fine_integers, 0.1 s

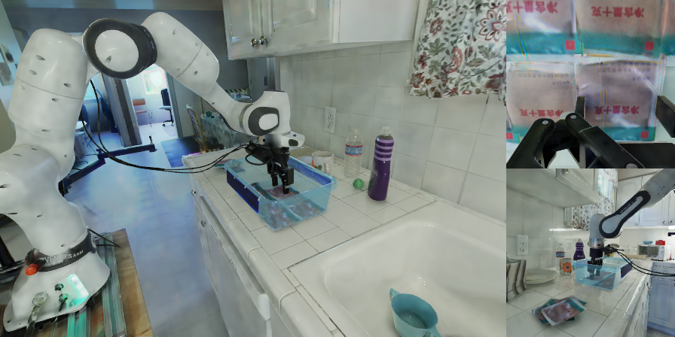R 649 -49 16, 1 -2 -100, 11 99 -2, 71. Camera 156 -695 438, 47 79 -38, 84 -53 -7
64878,-4877,1647,1660,31253,-288,7108

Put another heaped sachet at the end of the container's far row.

64786,-4915,1843,1654,31243,-302,7974
